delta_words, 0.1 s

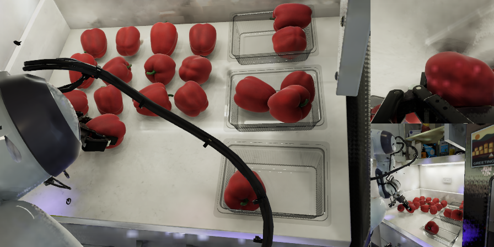R -368 803 573, 52 77 37, -63 6 77, 74. Camera 848, -17 80 57, 98 21 0

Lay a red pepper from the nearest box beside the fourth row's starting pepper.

R left 2 down 8 away 1 tipaway 1 ccw 1 open 13
